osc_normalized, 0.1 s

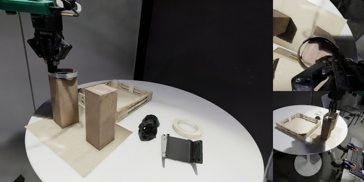R 419 66 192, 0 0 -100, -38 92 0, 3. Camera 181 -375 313, 82 45 -36, 51 -85 12

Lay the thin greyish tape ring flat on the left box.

[-0.013, 0.001, 0.000, 0.000, -0.002, -0.004, 0.99]
